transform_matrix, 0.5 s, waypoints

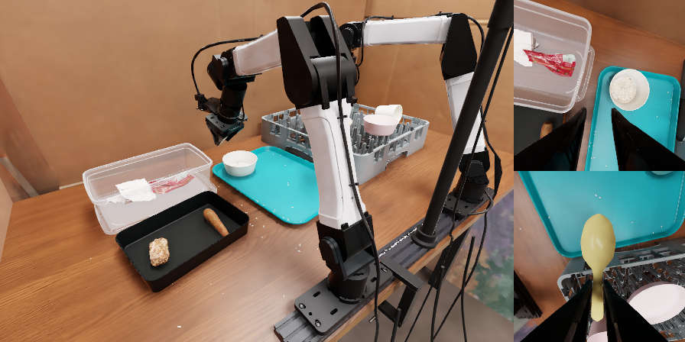R 348 -71 186, 6 3 -100, 99 -10 6, 13. L 480 240 165, 45 2 -89, 25 -96 11, 35. Camera -173 564 475, 72 -49 -50, -57 -82 -1
right matrix: 0.103 0.993 0.060 0.348 0.994 -0.104 0.027 -0.071 0.033 0.057 -0.998 0.186; gripper: 0.013
left matrix: 0.858 0.252 0.448 0.480 0.274 -0.962 0.018 0.240 0.435 0.108 -0.894 0.165; gripper: 0.035

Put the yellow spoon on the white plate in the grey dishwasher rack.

right matrix: 0.084 0.990 0.111 0.407 0.996 -0.088 0.028 -0.131 0.037 0.109 -0.993 0.180; gripper: 0.000
left matrix: 0.795 0.323 0.513 0.514 0.373 -0.928 0.007 0.205 0.479 0.186 -0.858 0.111; gripper: 0.034
